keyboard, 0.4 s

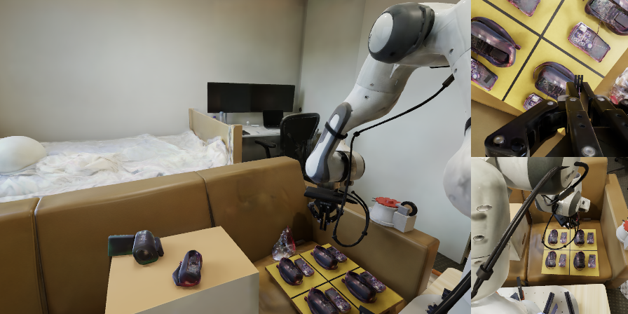R 341 504 780, 0 100 -4, -84 2 54, 7. Camera 776, 0 28 96, 100 0 0

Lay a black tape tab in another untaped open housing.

> a33 f28 s15 e1 x7
